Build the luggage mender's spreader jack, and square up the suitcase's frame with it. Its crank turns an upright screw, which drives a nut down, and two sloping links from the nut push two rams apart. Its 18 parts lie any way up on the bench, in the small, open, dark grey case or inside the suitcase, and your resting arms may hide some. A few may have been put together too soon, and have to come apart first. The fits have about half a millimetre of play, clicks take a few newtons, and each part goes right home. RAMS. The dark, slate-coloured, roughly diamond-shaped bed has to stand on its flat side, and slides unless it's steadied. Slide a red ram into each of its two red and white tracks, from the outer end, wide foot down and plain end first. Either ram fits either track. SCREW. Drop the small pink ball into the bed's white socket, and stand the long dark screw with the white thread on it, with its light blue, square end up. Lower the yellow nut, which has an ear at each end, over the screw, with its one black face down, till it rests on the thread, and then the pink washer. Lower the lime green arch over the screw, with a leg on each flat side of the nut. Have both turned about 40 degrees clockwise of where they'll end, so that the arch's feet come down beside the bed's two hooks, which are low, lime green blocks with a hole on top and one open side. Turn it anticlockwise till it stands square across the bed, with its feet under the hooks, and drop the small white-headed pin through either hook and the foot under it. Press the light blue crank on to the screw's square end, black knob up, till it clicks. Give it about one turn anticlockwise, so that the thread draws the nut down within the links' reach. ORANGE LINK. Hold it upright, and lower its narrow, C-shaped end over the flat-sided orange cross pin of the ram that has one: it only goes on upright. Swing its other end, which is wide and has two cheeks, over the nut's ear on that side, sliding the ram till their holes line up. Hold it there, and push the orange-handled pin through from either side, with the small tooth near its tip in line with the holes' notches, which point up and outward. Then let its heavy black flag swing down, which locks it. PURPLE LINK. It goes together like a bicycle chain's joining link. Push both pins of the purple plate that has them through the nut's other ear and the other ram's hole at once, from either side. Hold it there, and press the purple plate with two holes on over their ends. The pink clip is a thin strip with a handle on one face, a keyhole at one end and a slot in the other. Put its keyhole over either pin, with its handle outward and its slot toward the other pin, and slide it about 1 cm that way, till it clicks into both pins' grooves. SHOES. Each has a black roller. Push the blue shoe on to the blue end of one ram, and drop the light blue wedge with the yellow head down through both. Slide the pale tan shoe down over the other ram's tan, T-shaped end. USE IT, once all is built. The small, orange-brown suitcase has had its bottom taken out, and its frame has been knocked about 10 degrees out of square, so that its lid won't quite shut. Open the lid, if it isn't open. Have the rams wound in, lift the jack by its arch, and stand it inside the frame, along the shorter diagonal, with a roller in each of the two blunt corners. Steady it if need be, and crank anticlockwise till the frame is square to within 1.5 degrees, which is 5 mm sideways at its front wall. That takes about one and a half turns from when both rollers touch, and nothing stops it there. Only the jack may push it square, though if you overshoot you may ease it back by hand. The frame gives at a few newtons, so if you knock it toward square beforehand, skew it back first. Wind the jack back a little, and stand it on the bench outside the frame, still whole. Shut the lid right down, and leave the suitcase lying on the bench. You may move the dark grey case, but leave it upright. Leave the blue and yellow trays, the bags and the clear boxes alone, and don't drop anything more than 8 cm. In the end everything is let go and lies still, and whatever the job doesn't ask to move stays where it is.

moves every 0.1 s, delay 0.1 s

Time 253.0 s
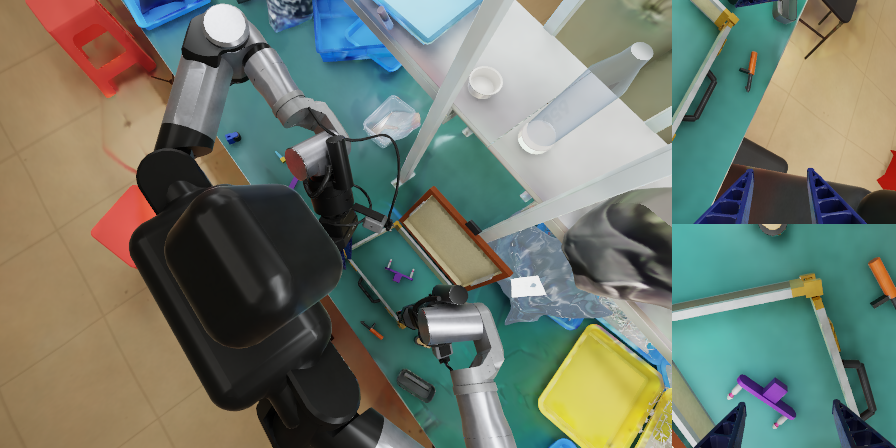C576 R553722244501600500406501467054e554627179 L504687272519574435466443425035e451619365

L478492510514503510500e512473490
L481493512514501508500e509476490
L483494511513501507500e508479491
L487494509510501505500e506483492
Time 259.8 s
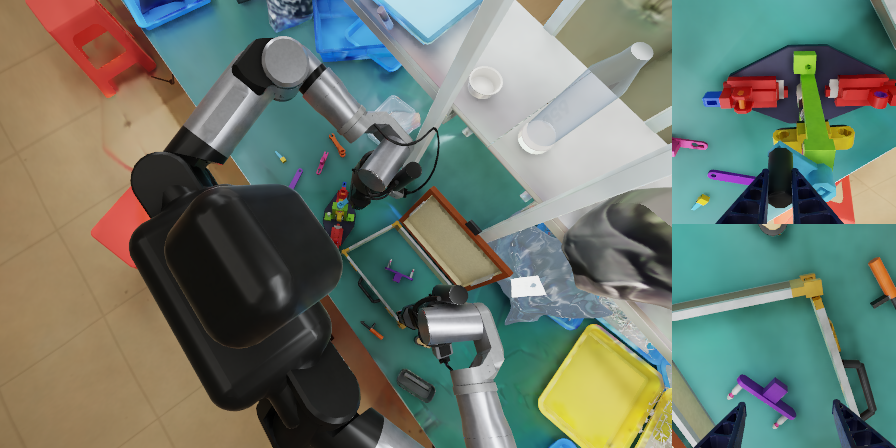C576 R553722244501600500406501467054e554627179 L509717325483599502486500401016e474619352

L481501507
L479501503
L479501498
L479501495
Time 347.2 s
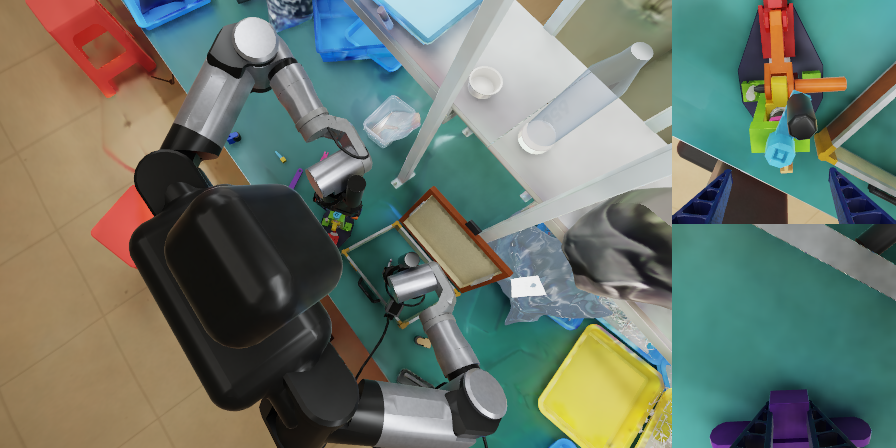C576 R549757266501600500408501540022e558651206 L500715310500600500595500467061e462623361

L500517501
L499517501
L500513501
L499509501
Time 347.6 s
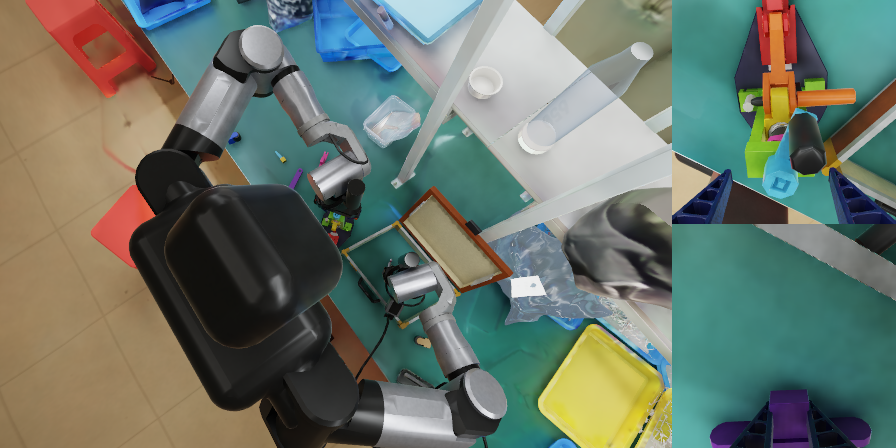C576 R549757266501600500408501540022e558651206 L500721311500600500595500467061e463627361

L499508500
L500507499
L500507499
L500506500
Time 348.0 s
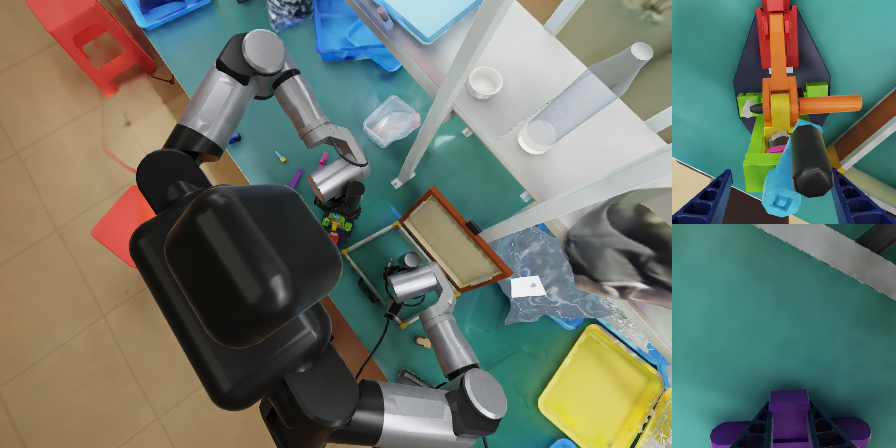C576 R549757266501600500408501540022e558651206 L500723311500600500594500467061e463629360

L499506500
L500506499
L500505499
L499503499500500500460
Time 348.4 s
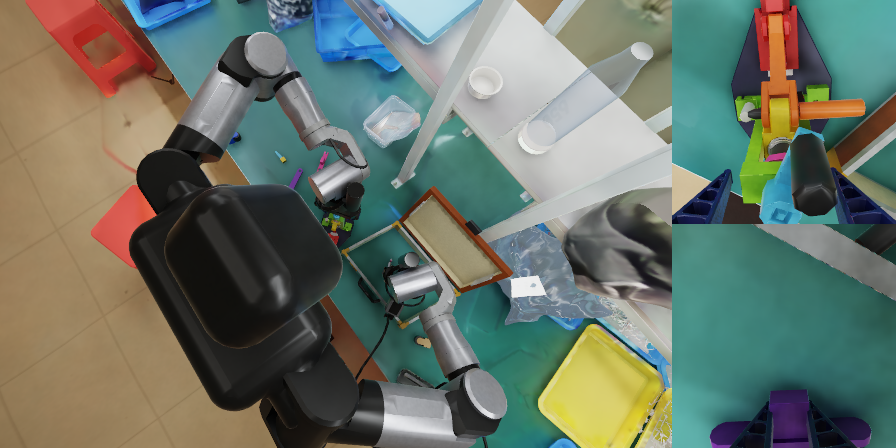C576 R549757266501600500408501540022e558651206 L500725311500600500594500467061e463630360

L499502500500500500460
L499501499499500500460
L499501499499500500460
L499501499500500500460
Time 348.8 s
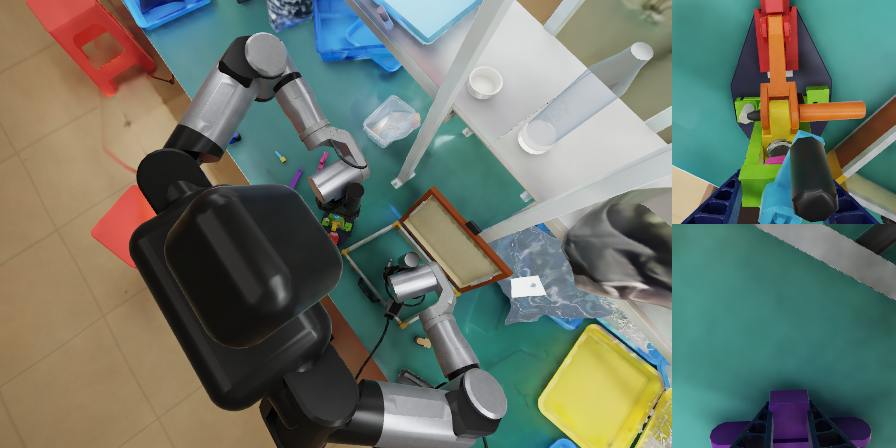C576 R549757266501600500408501540022e558651206 L500725311500600500595500468046e463630360

L499501499500500500460
hold
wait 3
L499486505499498500490
L499472511499496500490
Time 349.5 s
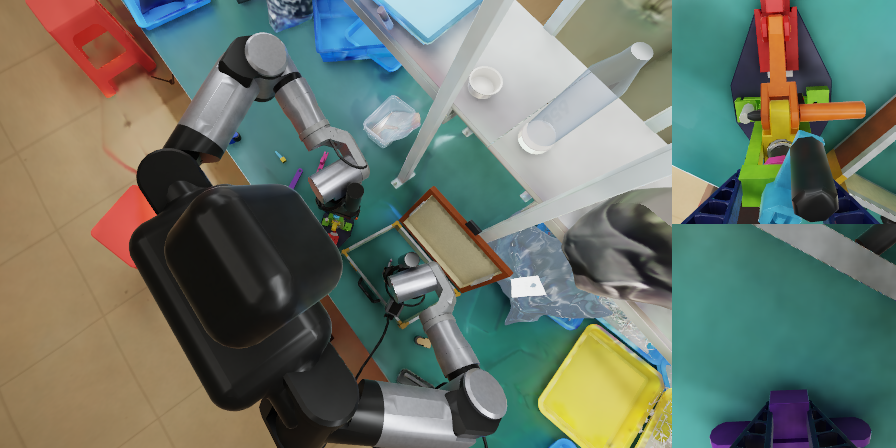C576 R549757266501600500408501540022e558651206 L499724312499600499595501469046e462628361

L503472521501494499490
L505480526501493498490
L502492528500492499490
L503499525500493499490
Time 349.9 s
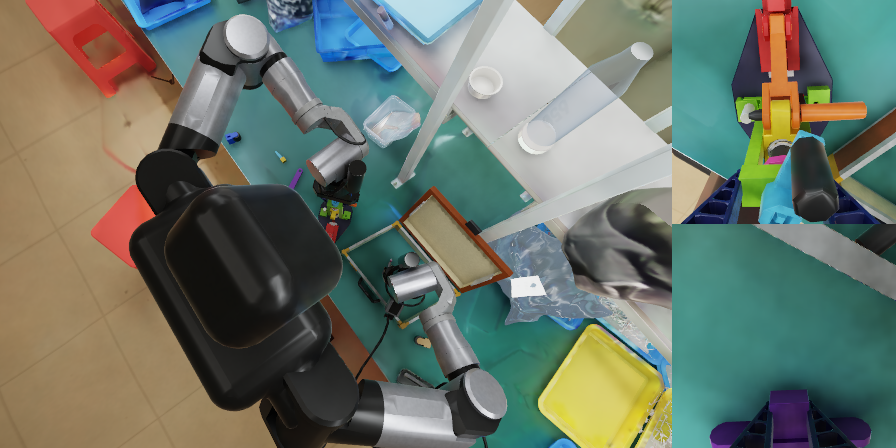C576 R549757266501600500408501540022e558651206 L499716321500600500598500478046e456624364

L502502520500494499490
L501501510500497499490
L501504507500498500490
L502506507500498500490
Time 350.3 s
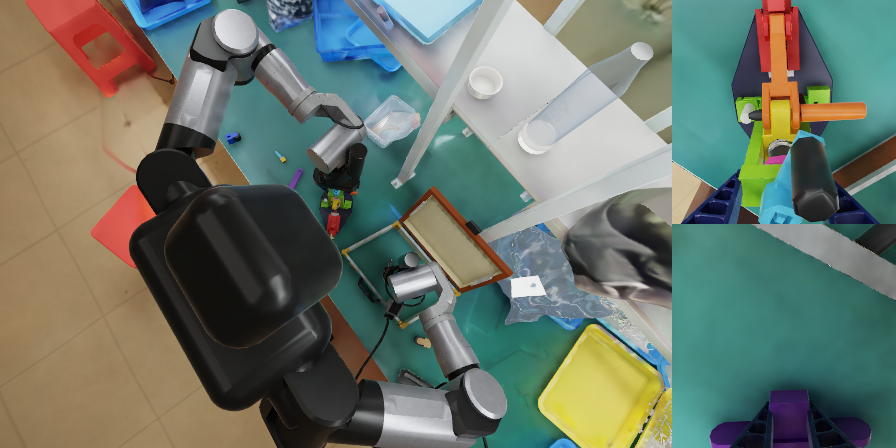C576 R549757266501600500408501540022e558651206 L500718327500600500599500484046e452624366

L501507508500497500490
L502505506
L501504505500498499490
L502503505
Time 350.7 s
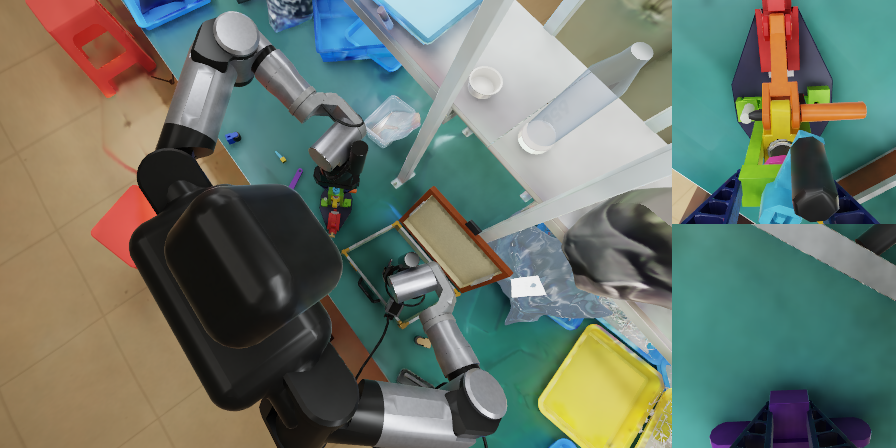C576 R549757266501600500408501540022e558651206 L500720329500600501599500487046e451625366

L501503504
L501503504500498500490
L501503504
L502502503
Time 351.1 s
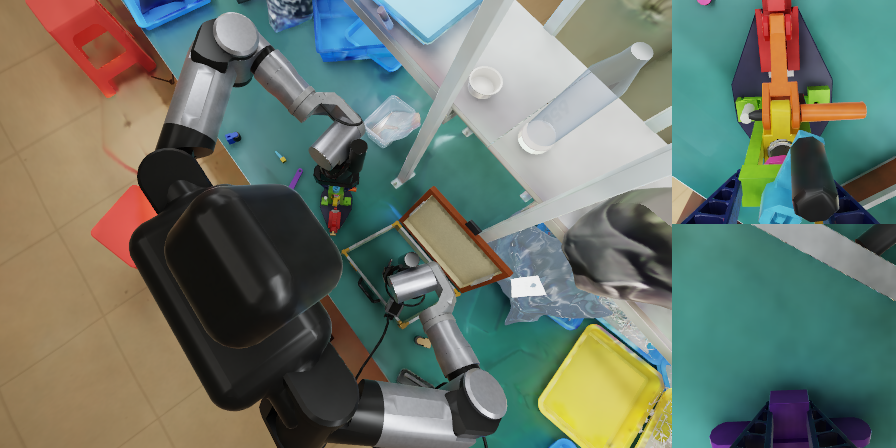C576 R549757266501600500408501540022e558651206 L499722331500600501599500489046e451625366

L502500502
L502499501
hold
hold
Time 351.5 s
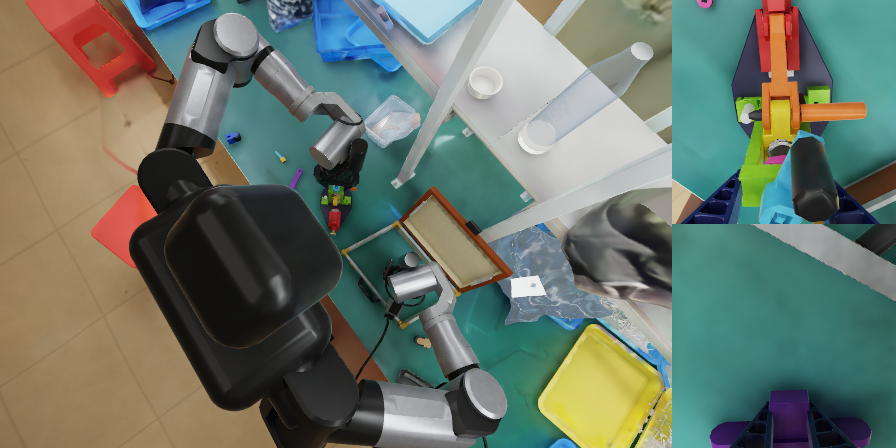C576 R549757266501600500408501540022e558651206 L500722331500600501599500489046e451626366

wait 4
L501502500
L501504500
L500506499
L499506499
L499506500
L499506500500499499490
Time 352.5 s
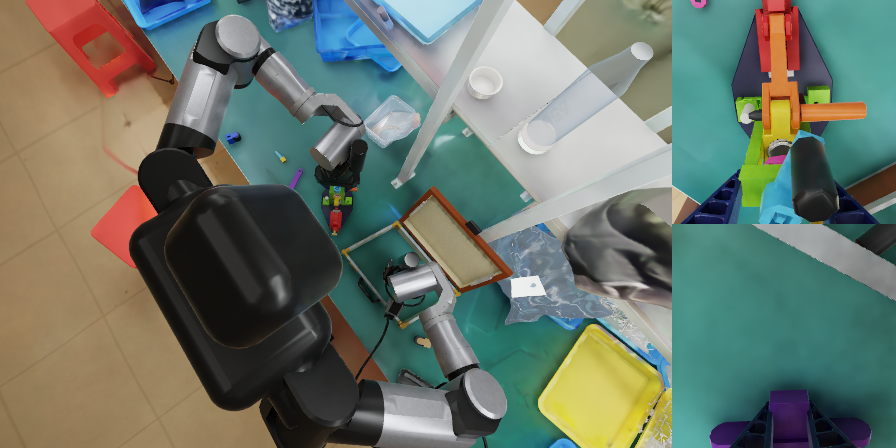C576 R549757266501600500408501540022e558651206 L500724331500600501599500489046e451627366

L499505500
L498502499
hold
hold
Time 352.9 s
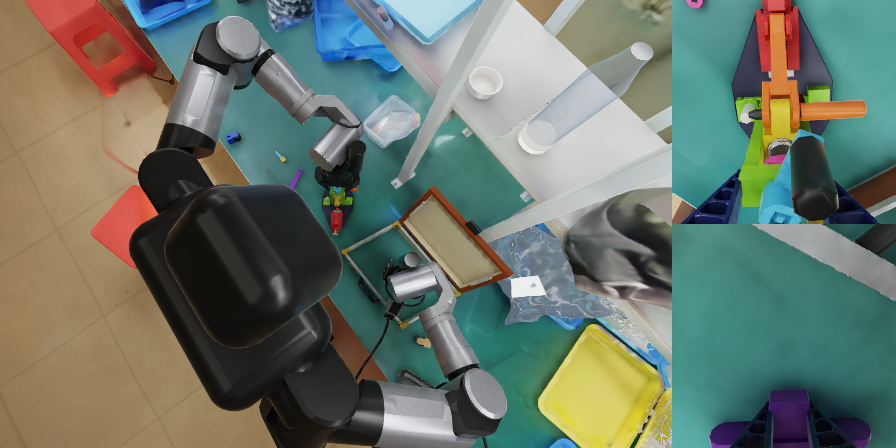C576 R549757266501600500408501540022e558651206 L501725331501600500599499490046e451627366

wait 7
R500494499
R500488499 L500501500
R502483502
R503482505
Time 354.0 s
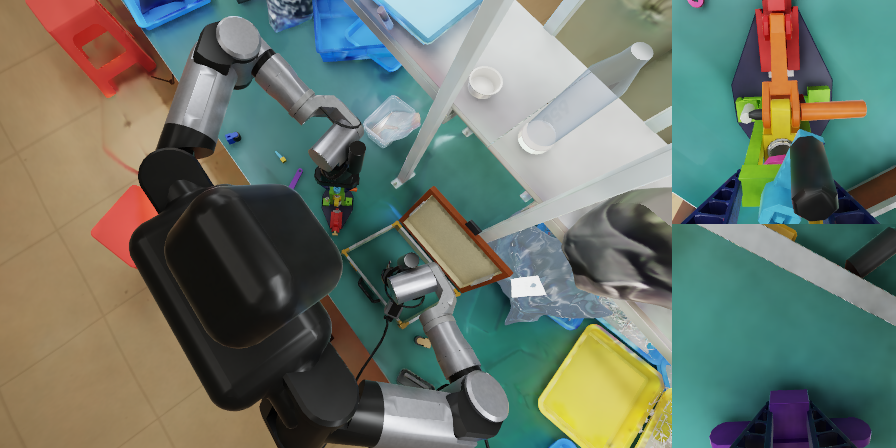C576 R548754265501600499408501539022e559649205 L500725331501600500599499490046e451627366

R504482505 L500501500
R504482504 L500502500
R504482504
R503485504
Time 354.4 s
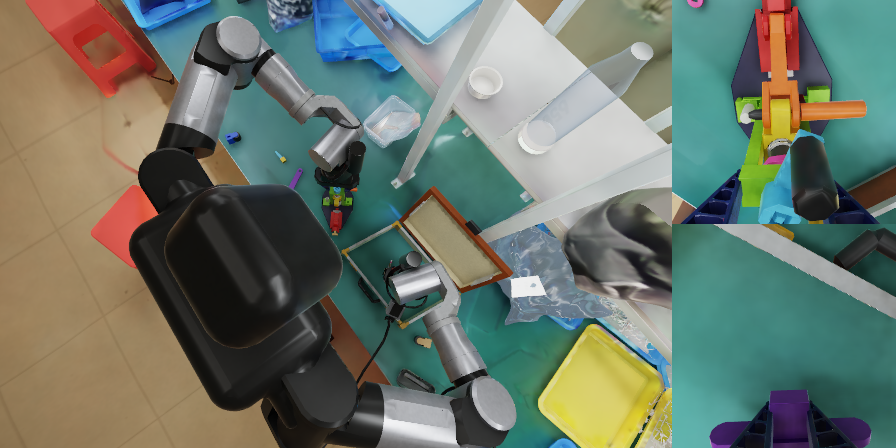C576 R548748265501600499408501539022e559646204 L500725331501600501599499490046e451627366

R503487505
R503487504
R503487504
R503488504
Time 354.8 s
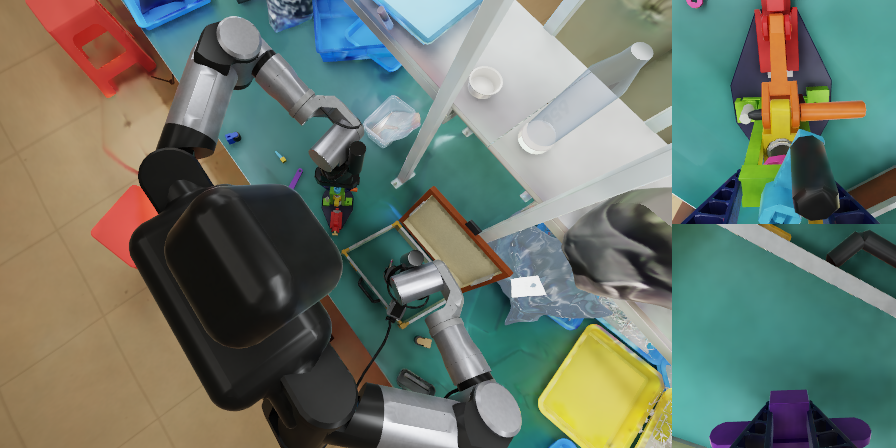C576 R548744265501600499408501539022e560644203 L500725331501600501599499490046e451627366

R503488505
R504489504
R504490504
R503491504
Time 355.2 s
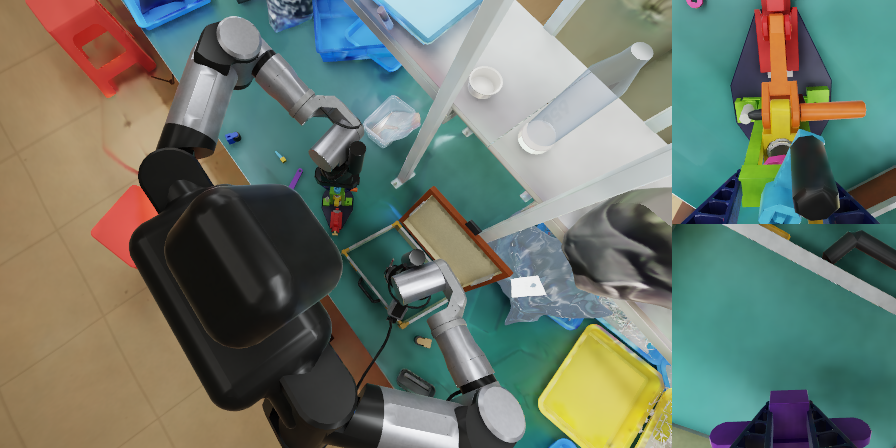C576 R548741265501600499408501539022e560642202 L500725331501600501599499490046e451627366

R503491504e499501497
R503492504e499501497
R503493504
R503493504
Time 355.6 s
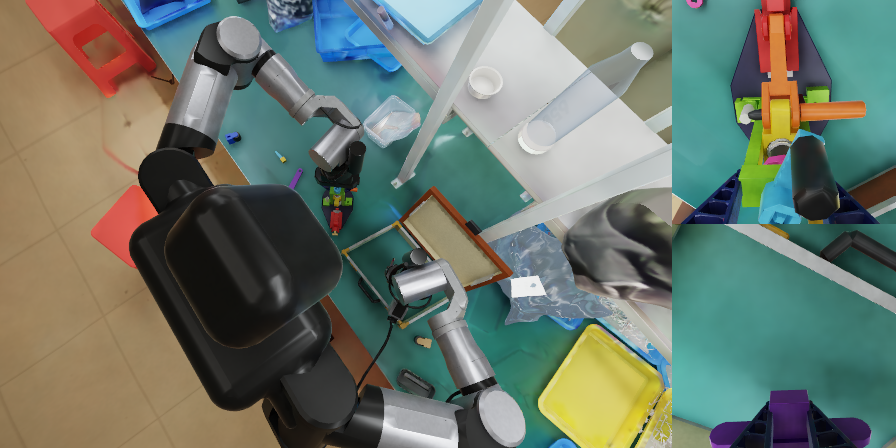C576 R548740265501600499408501540022e560642202 L500725331501600501599499490046e451627366

R503492504
R503492503
R503492503
R503493504
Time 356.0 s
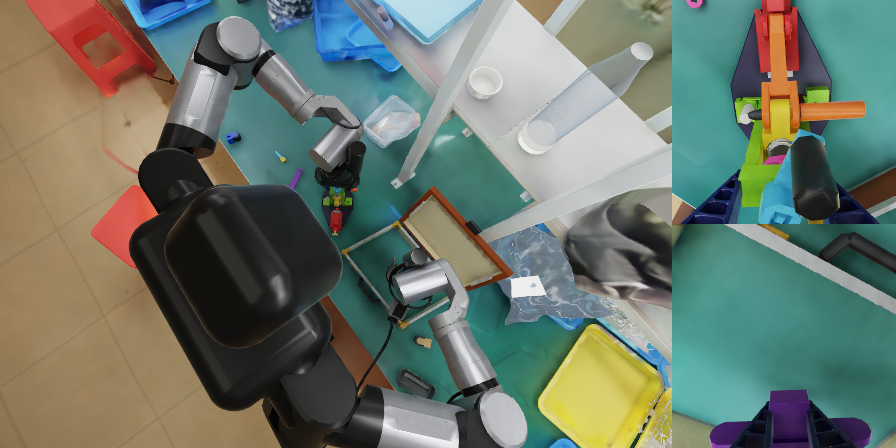C576 R548738265501600499408501539022e560641201 L500725331501600501599499490046e451627366

R503493504
R503492504
R503492504
R503493504
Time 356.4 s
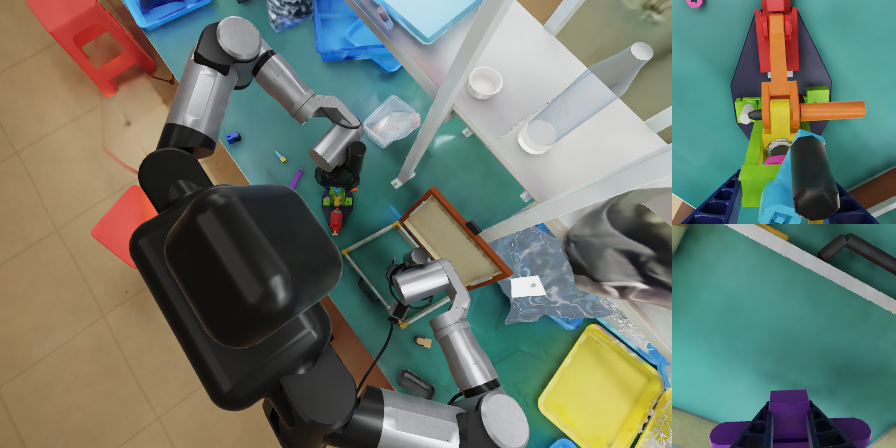C576 R548736265501600499408501539022e560640201 L500725331501600501599499490046e451627366

R503495503
R503496503
R503496504
R503496504
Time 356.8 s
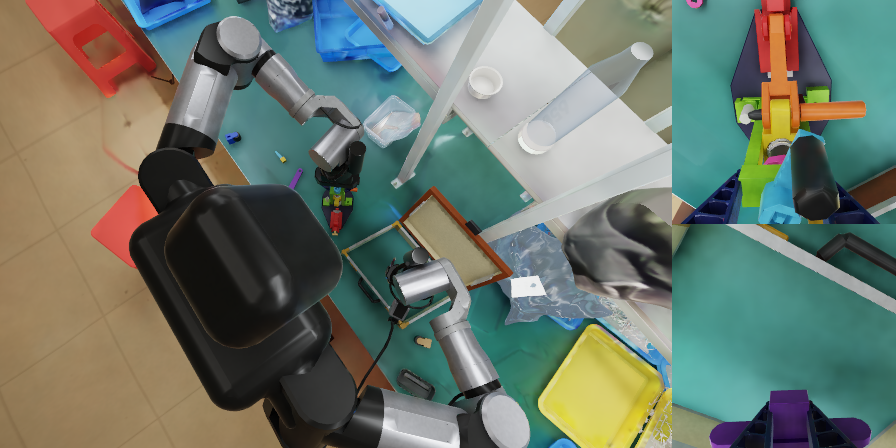C576 R548736265501600500408501539022e561640201 L500725331501600501599499490046e451627366

R502497502
R502499501
hold
hold
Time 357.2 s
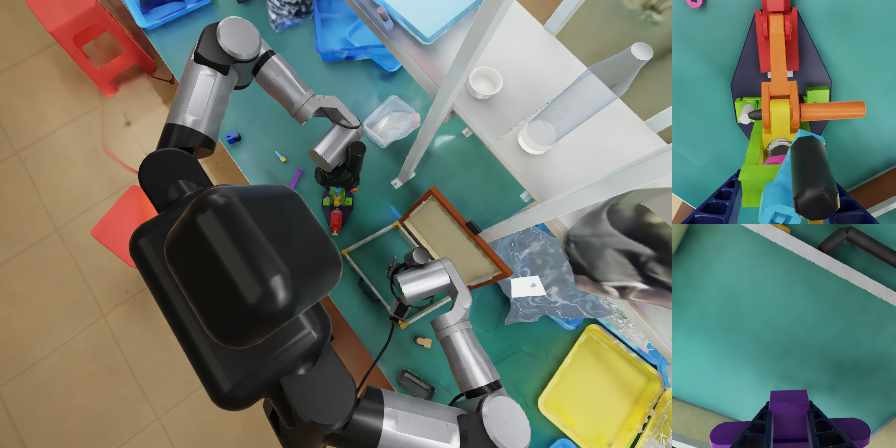C576 R549735266501600500408501540022e561640201 L500725331501600501599499490046e451627366

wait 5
R500500501500498500490e500500501
R500502504501494498490e500501502
R501504508502490495490e500502504
R500507510503484493490e500503506
R500508514504480491490e500504507
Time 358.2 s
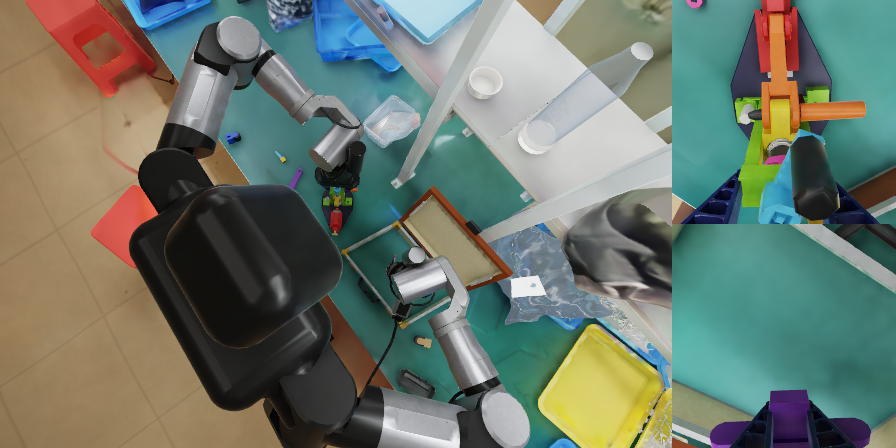C576 R550736269508600504404507527022e561641203 L500725331501600501599499490046e451627366

R498508518504476490490e500505509
R494507522505472489490e500506511
R490505526506469488490e500506511
R485503528507467487490e499506512
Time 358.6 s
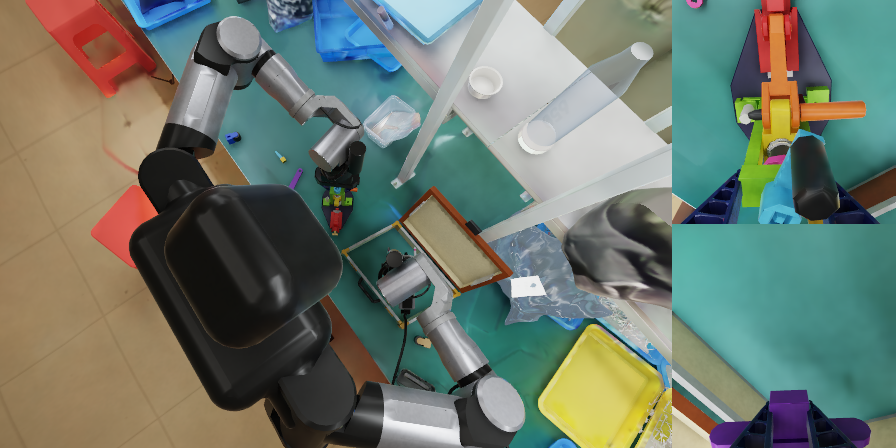C576 R549738279521596518403523490022e561643207 L500725331501600501599499490046e451627366

R479501530507465486490e499506513
R473499530507464486490e499506514
R467497530508464487490e499506514
R464495527508465487490e498505513
